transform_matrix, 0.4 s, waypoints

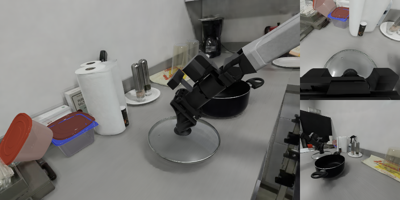R 506 178 90, 68 25 -68, 34 -94 -1, 43. Camera 238 593 442, 62 -65 -44, -76 -64 -14
matrix: 0.645 0.340 0.684 0.506 0.226 -0.940 0.254 0.178 0.730 -0.009 -0.683 0.090; gripper: 0.043

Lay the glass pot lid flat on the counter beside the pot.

matrix: 0.687 0.339 0.642 0.491 0.243 -0.941 0.237 0.178 0.684 -0.007 -0.729 0.050; gripper: 0.000
